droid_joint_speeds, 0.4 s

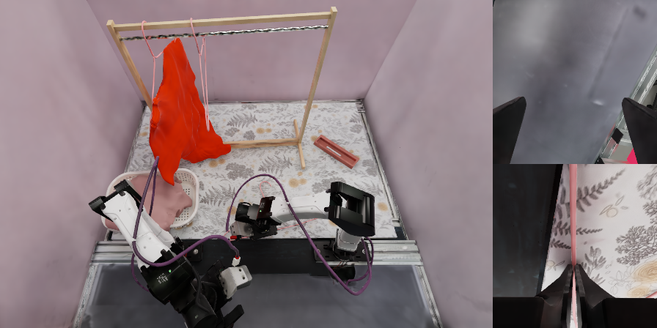R joints 76 100 57 -43 -2 -27, 76 -44 13, 0 7 -100, 97 24 1, 3. L joints -138 68 64 -59 -23 -75, -179 97 189, -3 -58 -82, -84 -43 34, 93. Camera -190 25 961, 51 2 -86, 0 -100 -2

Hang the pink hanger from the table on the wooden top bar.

[-0.03, -0.13, 0.18, -0.30, -0.01, -0.04, 1.00, 0.00, 0.00, 0.00, 0.00, 0.00, 0.00, 0.00]
